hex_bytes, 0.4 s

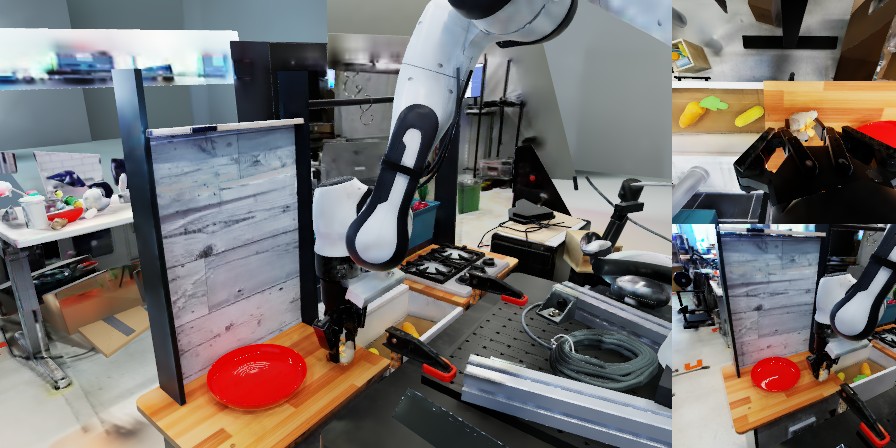R 13 505 760, 3 100 -2, -63 1 -78, 46. Camera 635, 0 30 95, 100 0 0

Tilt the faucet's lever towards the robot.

8017FB7FA801801817389
